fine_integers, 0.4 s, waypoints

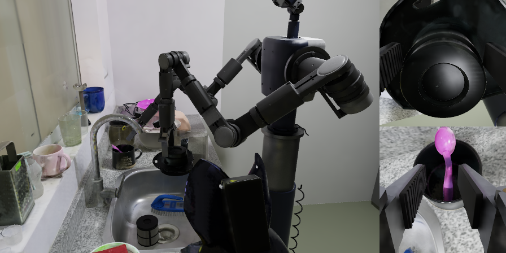R 687 -117 308, 64 -5 -77, -21 -97 -12, 31. L 519 182 362, -1 -1 -100, -31 -95 1, 73. Camera 545 1217 839, -10 -93 -34, -99 10 0
68693,-11726,30753,-28958,3786,-10549,3084,51919,18214,36249,30945,-4932,-63,7266

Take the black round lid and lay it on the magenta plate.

68693,-11715,30761,-28956,3786,-10548,3222,54438,14823,43571,30665,-6696,96,5496
